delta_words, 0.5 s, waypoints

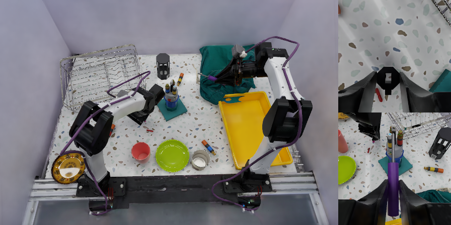R 189 698 549, -97 21 10, 10 1 99, 17. L -146 906 483, -45 83 32, 47 -9 88, 34. Camera 961, 0 87 49, 100 0 0

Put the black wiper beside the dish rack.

R near 1 tipaway 0 close 17 L left 16 down 30 near 7 tipnear 3 ccw 1 tipleft 5 close 34
